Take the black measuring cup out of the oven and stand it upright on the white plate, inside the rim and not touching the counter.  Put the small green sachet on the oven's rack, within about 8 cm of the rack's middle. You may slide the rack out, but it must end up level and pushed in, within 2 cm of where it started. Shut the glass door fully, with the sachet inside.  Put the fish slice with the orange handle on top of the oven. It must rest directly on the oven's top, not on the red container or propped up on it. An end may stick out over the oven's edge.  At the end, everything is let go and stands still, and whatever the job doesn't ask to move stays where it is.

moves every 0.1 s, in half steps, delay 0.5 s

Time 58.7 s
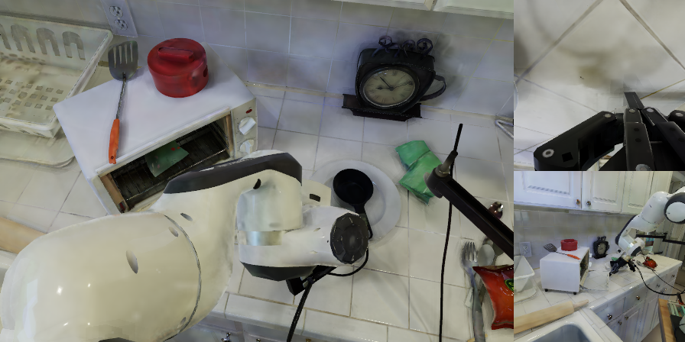C556 R500696345468582547417500444000e463568244

R492478507
R486458514
R481436521
R475416528
R469394539
R460378550505500504500
R449360564508500506500
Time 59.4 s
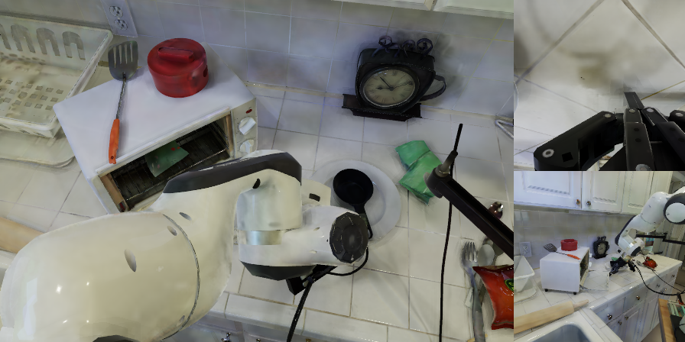C556 R500696345468583547417500444000e462568244

R440352572508502506500
R433358580507502508500
R431372583505502507500
R432398582
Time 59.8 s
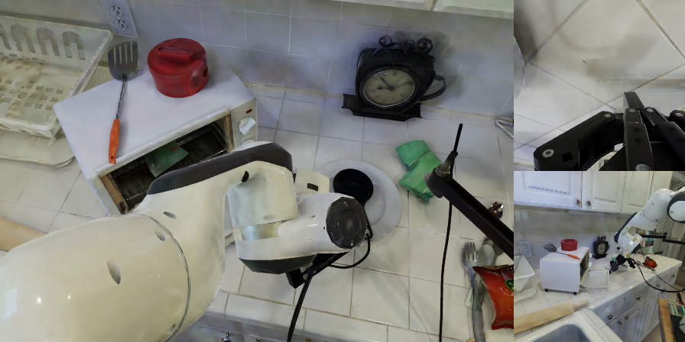C556 R500688347471585544417501444000e462566240

R436420577
R445440566
R447456570
R447466576
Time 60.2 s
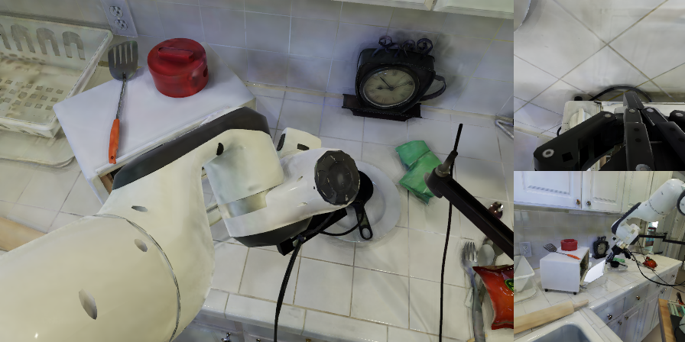C556 R493670358469583547417501444000e463563235

R458476562
R466484552
R471490546
R475492541
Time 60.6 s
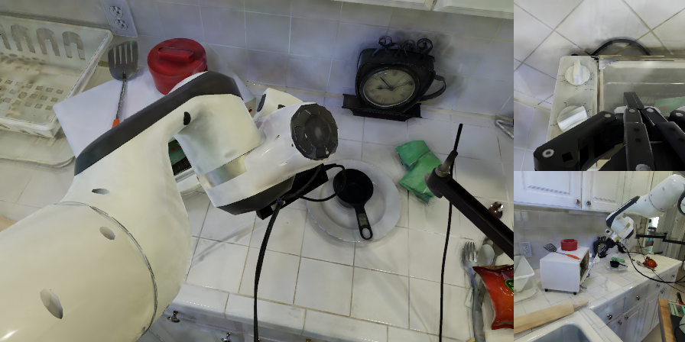C556 R484660368467581549417501444000e462564236

R476494540
R482494529
R487496523
R489494517
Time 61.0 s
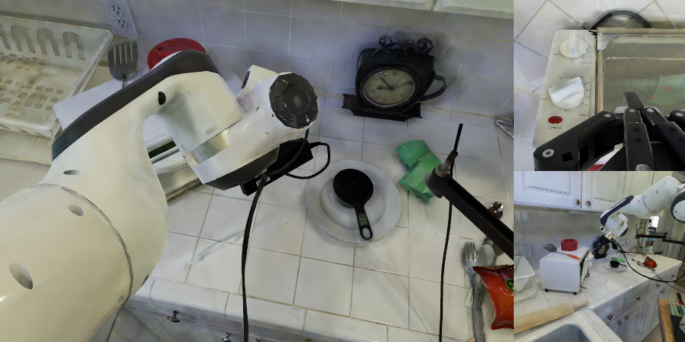C556 R479657376468581549417501444000e458567240

R486492517
R486492517
R486492517
R497490500
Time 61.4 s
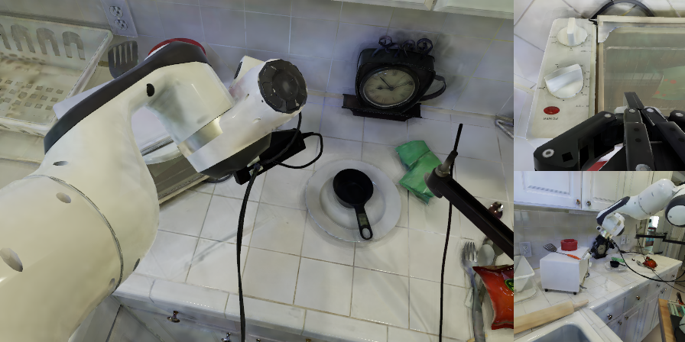C556 R477657379468582548418501443000e457570242

R508490483
R527486460500502500540
R544484438500502500540
R546486429500500500540
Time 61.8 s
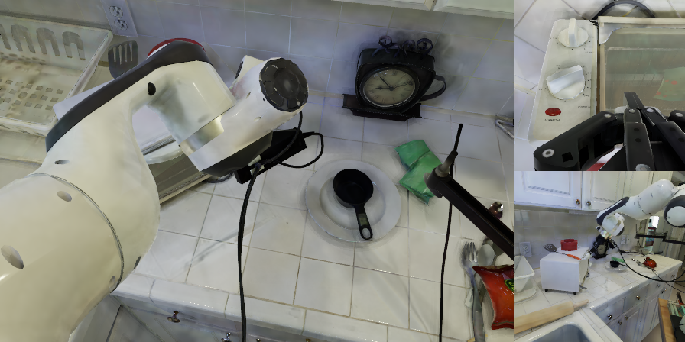C556 R477658379468582547418500443000e457570242

R543488427499498502540
R537490432499498502540
R530492440499498502540
R526494449499498502540
R521498455498498499540
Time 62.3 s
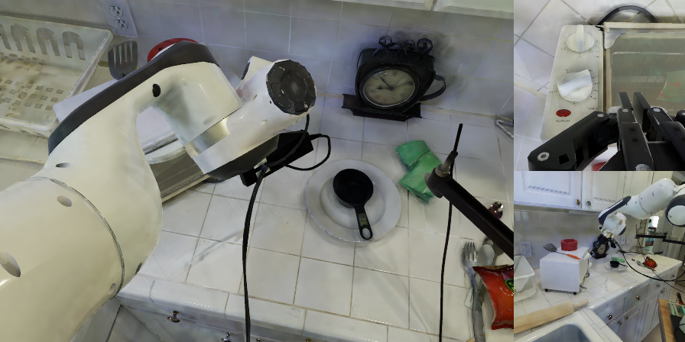C556 R483656375469582548417501445019e458568240

R513500464498498499535
R511502470498498499527
R510502472500498497518
R514500473500498497510
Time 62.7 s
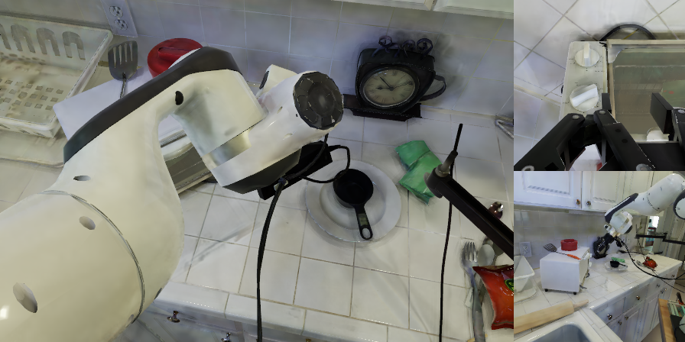C556 R488654369468582548417500445052e461564235

R515500471
R515500471
R512502476
R508504481
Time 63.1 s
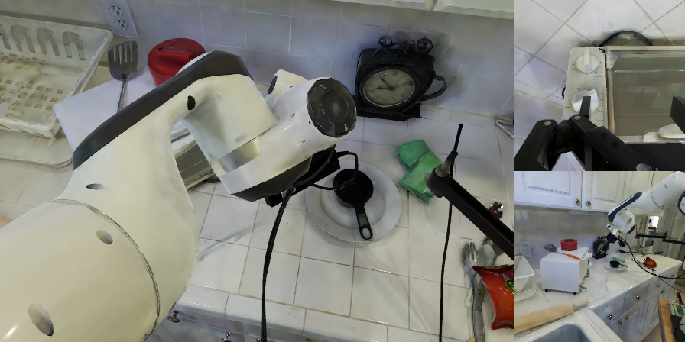C556 R490653366468582548417500445086e463562233

R504504483
R502504484
R503504487
R503504487
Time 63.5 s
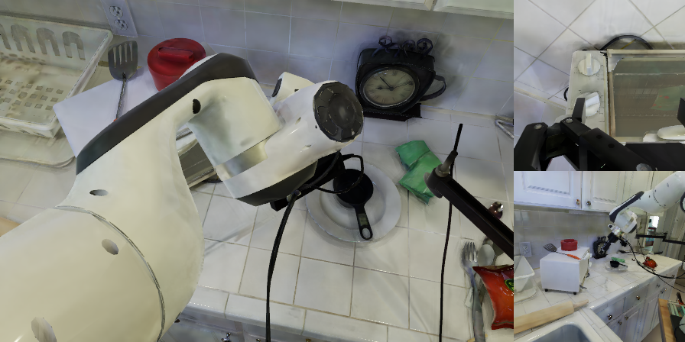C556 R492652364468582548417500445088e464562232

R502504488
R501502493
hold
hold
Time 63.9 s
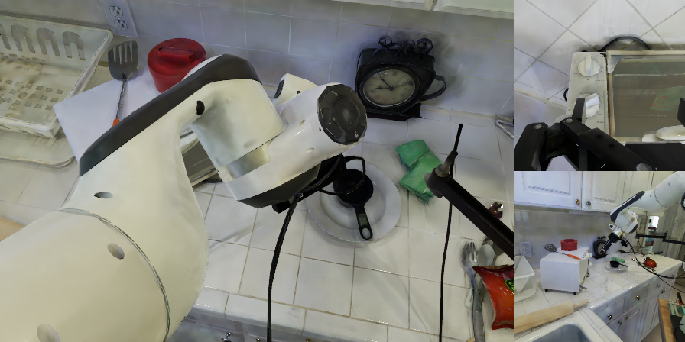C556 R493653363468582548417500445088e465561231

hold
hold
hold
hold
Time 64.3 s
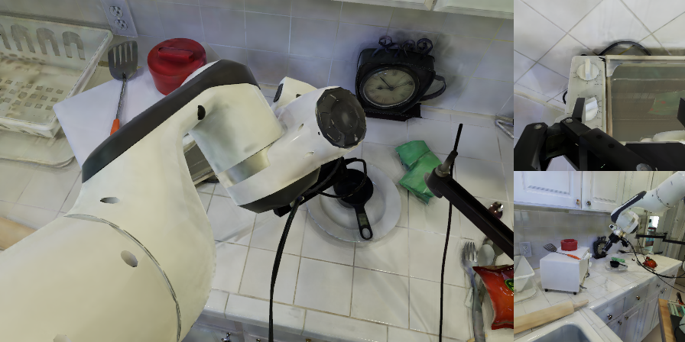C556 R493653362468582548417501444088e467560230

hold
hold
hold
hold
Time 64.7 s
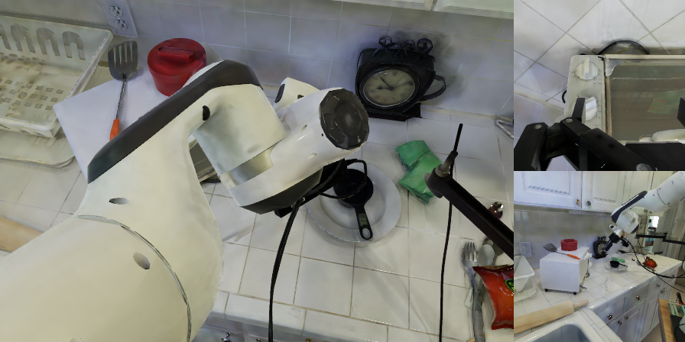C556 R493653362468582548417500444088e468559229

hold
hold
hold
hold
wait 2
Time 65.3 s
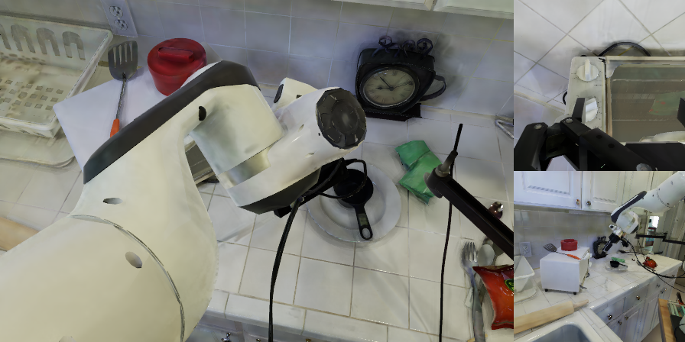C556 R493653362469582547417501444088e467560229

done
